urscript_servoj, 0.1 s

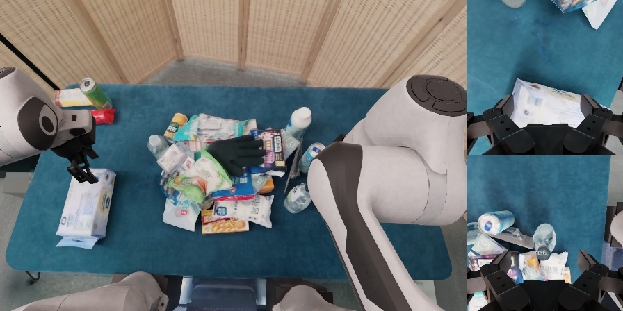R joints 1 -41 0 -154 -1 112 45, 326 -249 296, -2 -1 -100, -100 -3 2, 85. L joints 15 -8 9 -145 -1 122 46, 345 397 159, -23 -14 -96, -89 -38 27, 85. Camera 145 -25 862, 36 2 -93, 8 -100 0
servoj([0.0143, -0.7103, -0.0016, -2.6848, -0.0194, 1.9578, 0.7799]) # right
rq_move(0) # right
servoj([0.2610, -0.1353, 0.1621, -2.5392, -0.0144, 2.1348, 0.8018]) # left
rq_move(0) # left

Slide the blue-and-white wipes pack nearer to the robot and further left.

servoj([0.2588, -0.1641, 0.1488, -2.5540, 0.0318, 2.1264, 0.7766]) # left
